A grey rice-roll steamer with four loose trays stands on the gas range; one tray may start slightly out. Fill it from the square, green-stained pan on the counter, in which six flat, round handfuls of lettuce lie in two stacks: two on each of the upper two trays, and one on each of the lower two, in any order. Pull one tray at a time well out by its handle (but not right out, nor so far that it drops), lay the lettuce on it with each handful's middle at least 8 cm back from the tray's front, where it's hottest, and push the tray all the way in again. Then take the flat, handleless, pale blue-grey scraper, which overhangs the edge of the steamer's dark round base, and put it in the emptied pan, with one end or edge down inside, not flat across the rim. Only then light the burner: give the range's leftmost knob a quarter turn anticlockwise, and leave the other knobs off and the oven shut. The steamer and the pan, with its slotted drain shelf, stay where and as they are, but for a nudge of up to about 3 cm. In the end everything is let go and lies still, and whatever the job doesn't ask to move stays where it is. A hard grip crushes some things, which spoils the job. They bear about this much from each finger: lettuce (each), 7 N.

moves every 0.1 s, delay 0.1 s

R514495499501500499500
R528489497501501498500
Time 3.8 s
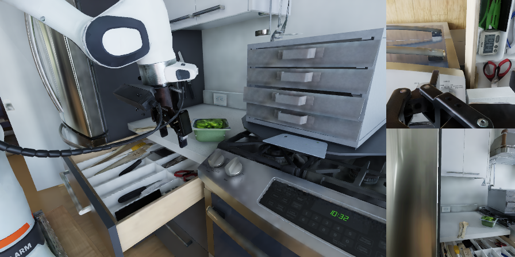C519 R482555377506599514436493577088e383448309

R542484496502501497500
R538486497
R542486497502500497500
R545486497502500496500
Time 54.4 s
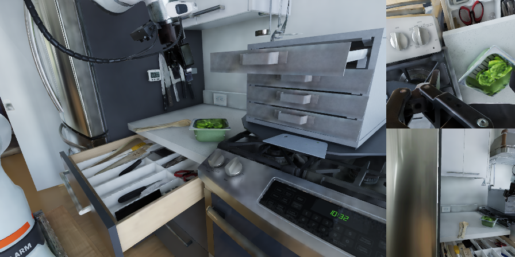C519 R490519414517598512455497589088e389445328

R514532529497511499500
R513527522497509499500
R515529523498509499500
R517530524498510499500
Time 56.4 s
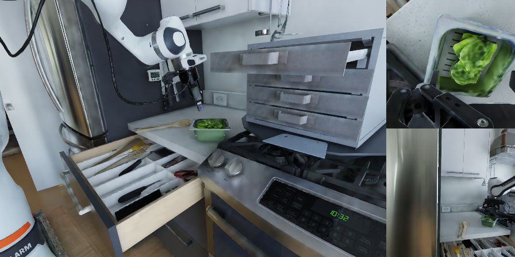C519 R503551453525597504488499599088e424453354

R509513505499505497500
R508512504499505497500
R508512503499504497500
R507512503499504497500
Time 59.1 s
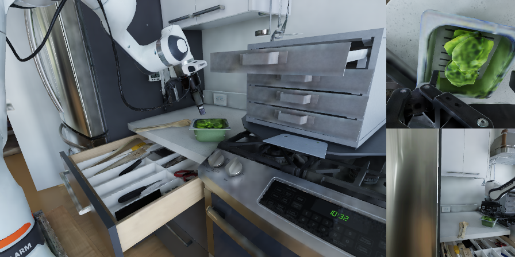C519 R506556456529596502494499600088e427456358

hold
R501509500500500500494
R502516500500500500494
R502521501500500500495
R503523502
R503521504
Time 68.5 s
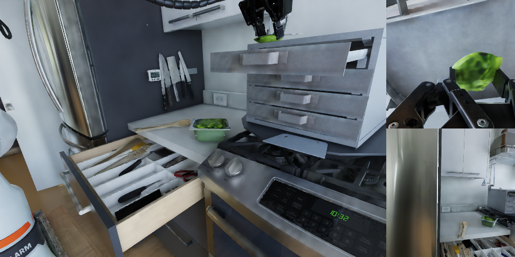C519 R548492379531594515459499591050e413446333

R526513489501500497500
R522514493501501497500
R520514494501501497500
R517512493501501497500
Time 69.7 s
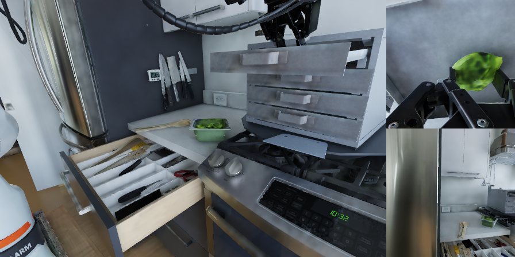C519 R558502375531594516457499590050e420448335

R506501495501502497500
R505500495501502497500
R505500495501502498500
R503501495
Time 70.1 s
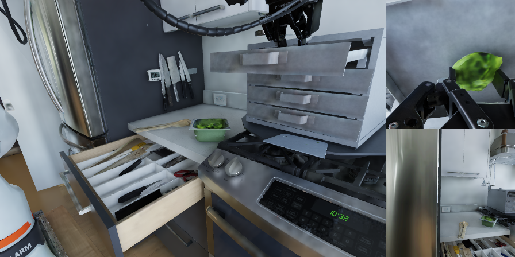C519 R559502374533593516457499590050e420448335

R501501497
hold
hold
R498500501
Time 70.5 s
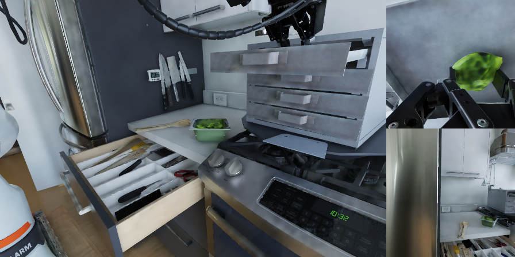C519 R560502373533593516458499591050e420448335

R498499501
R498499501
R498499500
hold
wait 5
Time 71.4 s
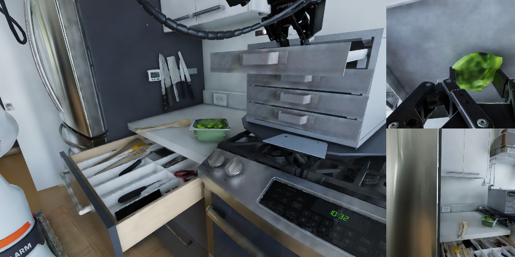C519 R559502373533593516458499591050e420448335

hold
hold
R500500500500500500530
R500500500500500500530
R492480507500500500528
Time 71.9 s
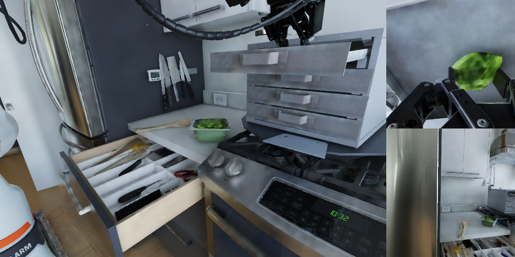C519 R559502373533593516458499591061e419447334

R483460514499501500518
R474461524499502500510
R469469530498503501500
R468482533497503501500
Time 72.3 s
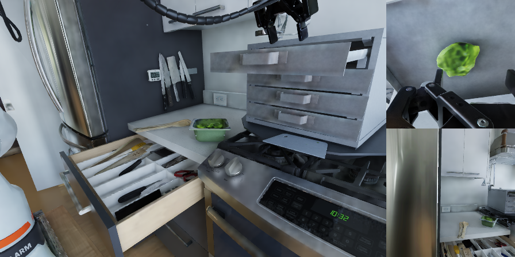C519 R554494378534592518459498591080e417447334

R477494524497503502500
R478500523497503502500
R477503523496504502500
R473502527496504502500
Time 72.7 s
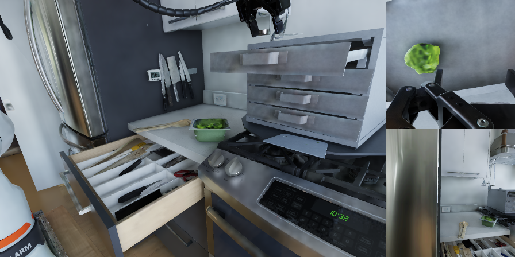C519 R546490389534593517462497592080e413446334

R476501521496503501500
R475500522497503501500
R474500522497504501500
R471500526497504501500
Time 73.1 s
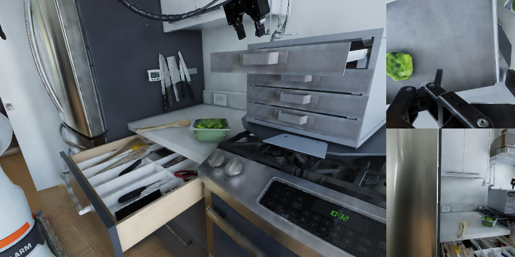C519 R538490399533593516465497594080e410446335

R477500520496503501500
R477502521496504501500
R477504523496504501500
R474506527496505501500
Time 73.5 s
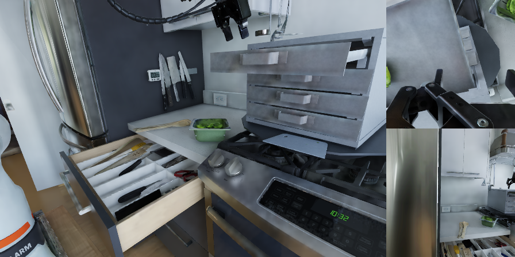C519 R531490409533593514468497595080e408445335

R480505521497504500500
R481509522497504500500
R482513523497504501500
R481517527496505501500
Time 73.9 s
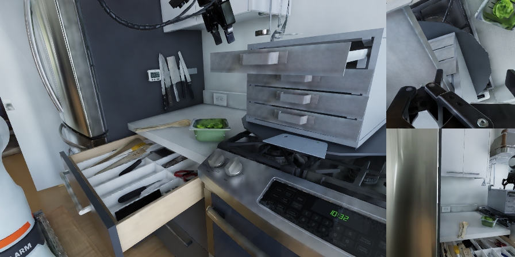C519 R524492417532594513471497596080e408445336

R487515522497504500500
R491521522497504500500
R495527523497505500500
R497532527497505500500
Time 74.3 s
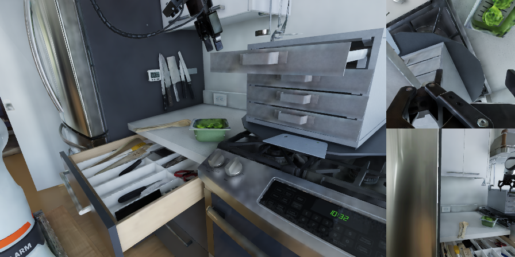C519 R517497425531594511474497597080e407446338

R500527524498504499500
R504531523498503499500
R506534521498504499500
R507539522498504499500
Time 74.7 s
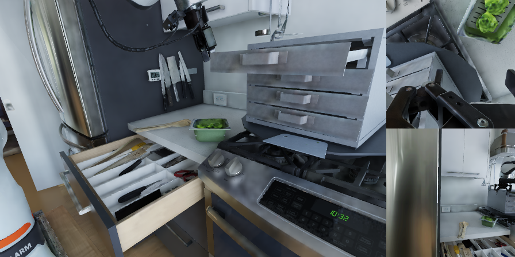C519 R514507432530595508479498598080e410446341

R507532519498503499500
R509535518499503499500
R511537518499503499500
R511542518499504499500
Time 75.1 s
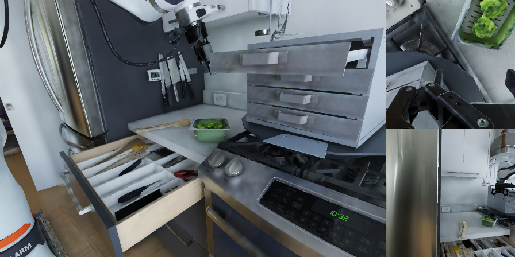C519 R514518437530595507482498598080e414448345

R510535515499503499500
R510536516
R510538517499503499500
R511542519499503499500
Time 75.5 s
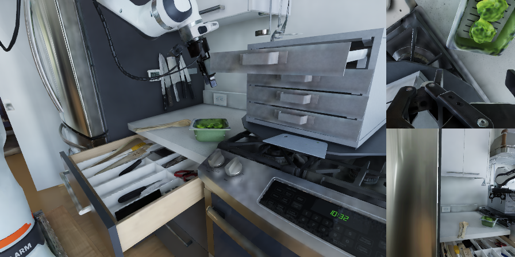C519 R515527441529595506485498599080e417449348

R510535516498503499500
R510537517
R511538518499503499500
R512540520499503500500
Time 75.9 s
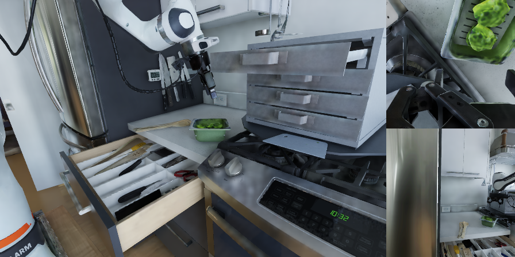C519 R516539445529596504488499599080e422452352

R512534518
R513531517499502499500
R514526516
R513522515500502499500
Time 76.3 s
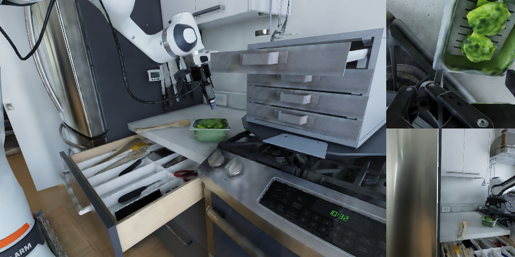C519 R516550449528596503491499600080e426455356

R513519514
R513516512
R513514511
R513512510499501498500
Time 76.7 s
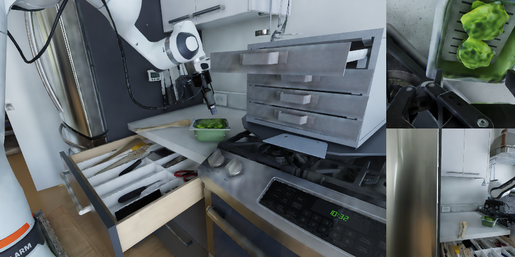C519 R516555451527596504492498600080e428457359

R512511509
R512511509
R512511509
R512509508
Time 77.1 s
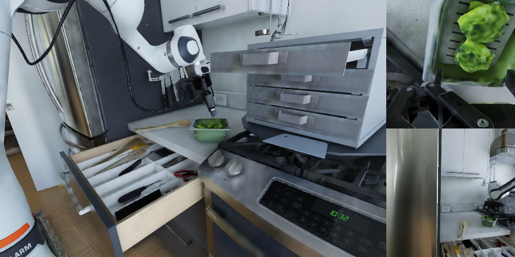C519 R516558452528596503493499600080e429458360

R512506507
R512504507
R511502506
R509502505
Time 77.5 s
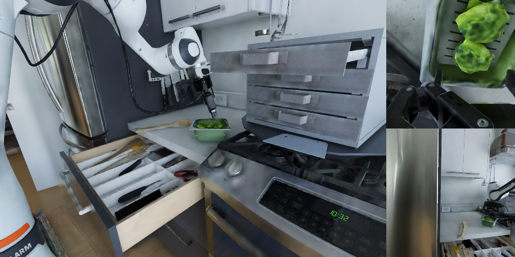C519 R518559453528596503493499600080e430459361

R506503503
R503502502
hold
hold
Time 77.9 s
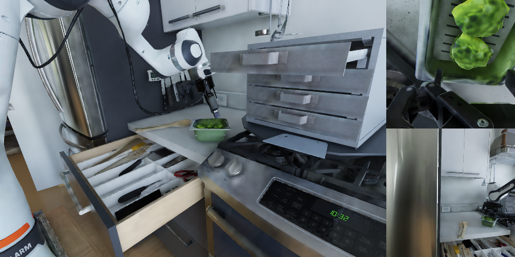C519 R520560455529596503492499600080e432461362

R498498498
R498499497
R498499497
R498499497
R498499497
R498499497
R498499498
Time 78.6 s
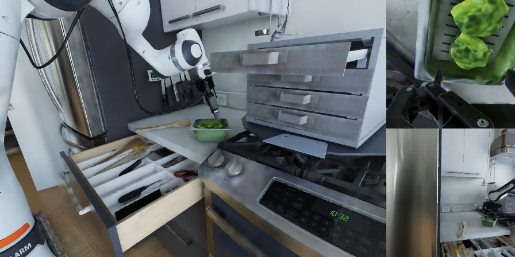C519 R520560455529596503493499600080e432461363

R498498498
R499498498
R499498498
R499499499
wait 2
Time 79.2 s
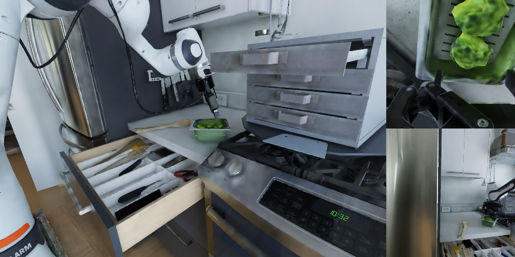C519 R520559454529596503493500600080e432461363

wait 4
R499509500500501500500
R500515501
R501520502
R503521504
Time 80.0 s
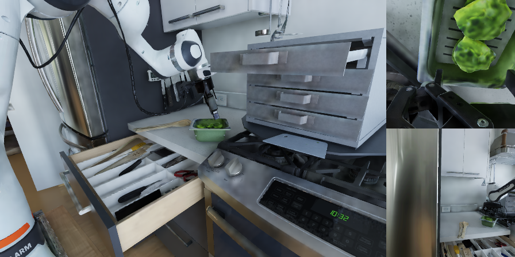C519 R519561453529596501494500600080e432461363

R505520507
R506518508
R506516509
R506515509
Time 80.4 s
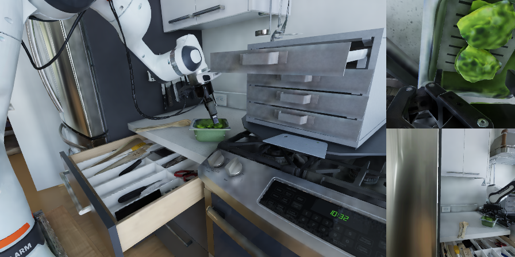C519 R518566453528596500494501600080e432462364

R506515509
R506515509
R506512508
R506509508
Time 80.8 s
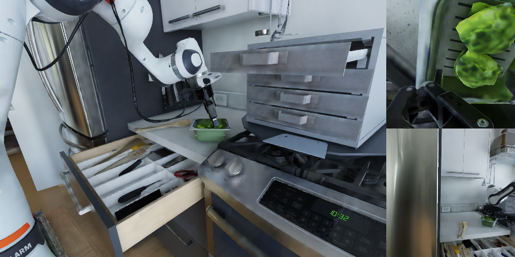C519 R518569453528596500494501600080e433462364

R506506508
R506505508
R506505508
R505505506
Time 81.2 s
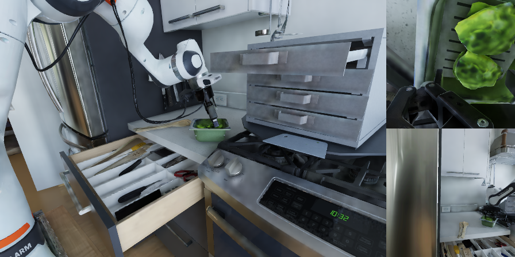C519 R519569454529596501494500600080e433463365

R504504505
R503502504
R503500503
R502498502
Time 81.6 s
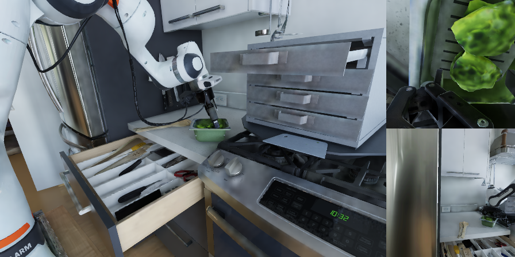C519 R519571455529596502493500600080e434464365

R502498501
hold
hold
hold
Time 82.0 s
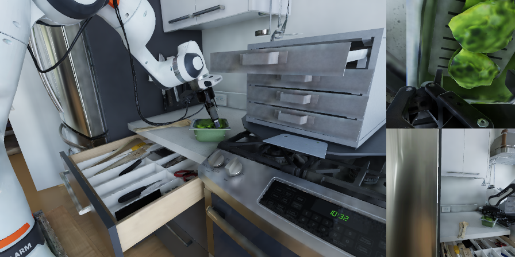C519 R520570455529596503494499600080e434464366

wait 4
R499500499499500501470
R499499499499500501470
R499499499499500501472
R499499500500500501482
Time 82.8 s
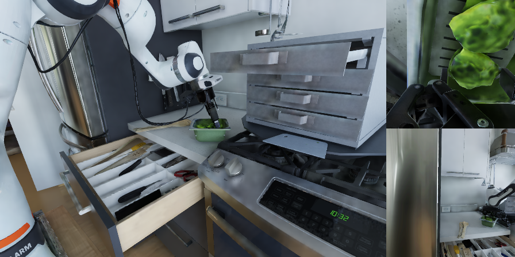C519 R520570455529596502494500600059e434464366

R499500500500500500491
hold
R499476500
R499452500
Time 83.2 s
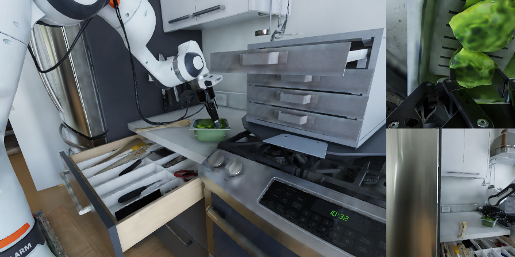C519 R520570455529596502494500600050e434464365

R498454500
R495464499
R493482497
R493494497
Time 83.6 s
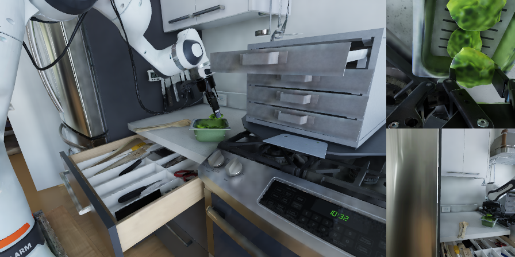C519 R521559456531595501495500600050e432462364

R495500497
R497501497
R497500497
R498499498
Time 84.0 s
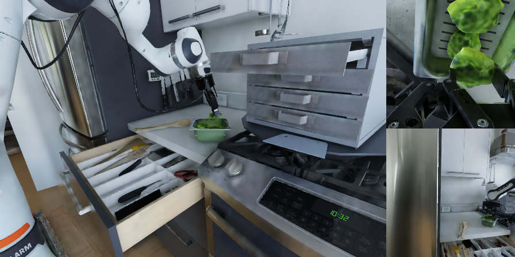C519 R520558456529596502494500600050e432461364

R499498498
R500498499
hold
hold
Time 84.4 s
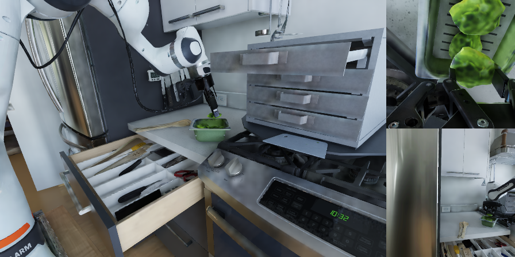C519 R519558455529596501494500600050e431461363

hold
R501501501
R501501502
R501501502
R501501502
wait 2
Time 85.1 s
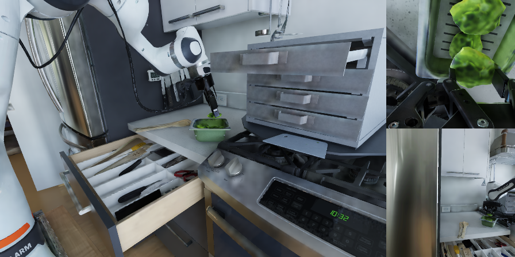C519 R520558455529596502494500600050e431460363

hold
R498479490500498500500
R495457479500496499500
R492437469500494499500
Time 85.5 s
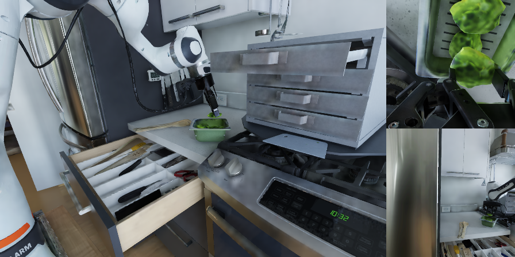C519 R520556455529596503493499600050e430459362

R487425460499494499500
R483423455498494499500
R480425454498494499500
R480428455498493499500
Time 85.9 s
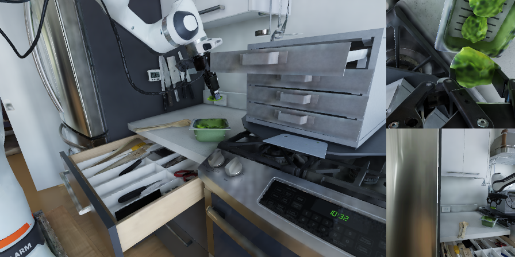C519 R519532445532595506485498599050e421452351

R481431456498493500500
R485433455498493500500
R489434453499493499500
R498438448499493499500
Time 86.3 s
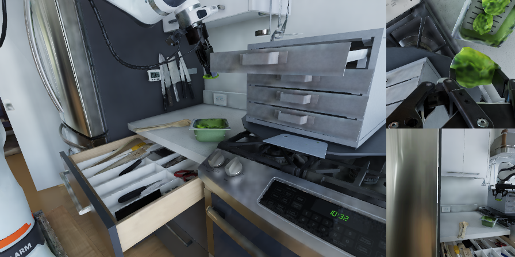C519 R515510433533594509477499597050e410447341

R505442444499493499500
R512455447499493500500
R517467452499494500500
R520477458499494500500
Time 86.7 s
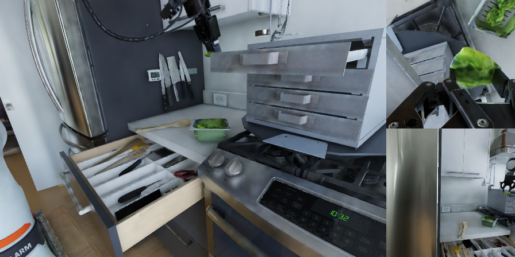C519 R518496420534593512471499596050e404445335

R516486470499496501500
R520491472499496501500
R524493471499496501500
R529492467499496501500
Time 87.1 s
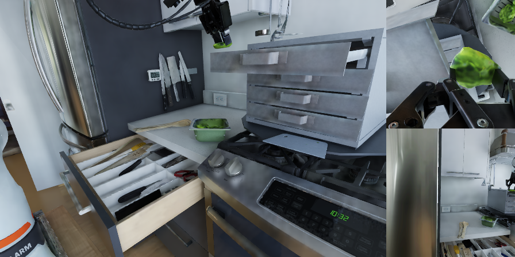C519 R523492409534593513465499594050e403445332

R526492473500497501500
R529497475500497500500
R533503477500496500500
R537506477500496500500
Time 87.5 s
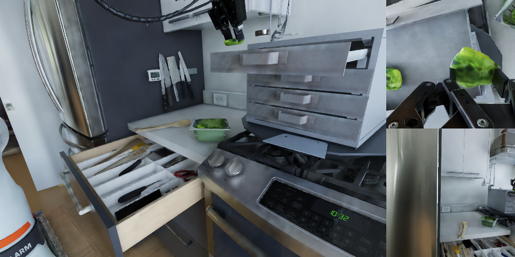C519 R531491399534593515461499592050e404445331

R535507482500497500500
R532511488
R527514495
R523515499
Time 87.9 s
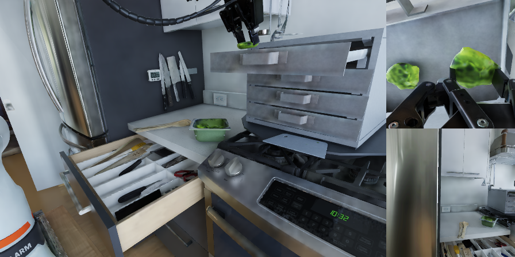C519 R538495392533593516459499591050e407445331

R520514500
R518512499
R516510499
R514508498
